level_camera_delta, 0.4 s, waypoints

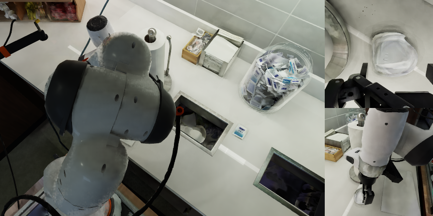R -188 804 603, 2 98 18, -100 0 7, 87. Camera 853, 1 89 46, 100 -1 0

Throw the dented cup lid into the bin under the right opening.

R500503500499500501501
